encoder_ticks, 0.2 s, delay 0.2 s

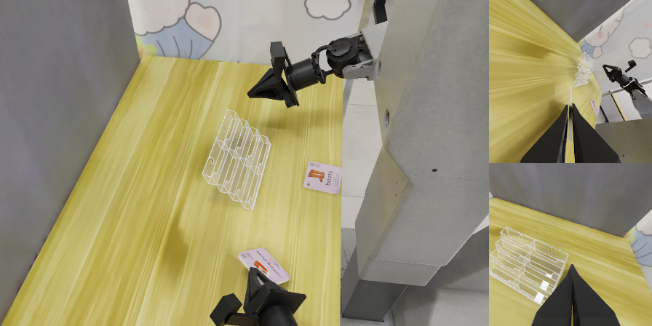R joints 43 -17 5 130 0 -18 -1, 360 -185 131, 90 19 -39, 27 -95 16, 0. L joints -37 35 2 -109 53 31 45, 312 212 67, 42 -86 -27, -44 -46 78, 7. Camera 290 517 740, 8 -63 -77, -99 -12 0
2541,1854,2107,3527,2049,1844,2042,0,1631,2447,2069,811,2648,2397,2557,7

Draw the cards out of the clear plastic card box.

2541,1854,2107,3527,2048,1844,2041,0,1642,2445,2056,832,2639,2382,2567,0
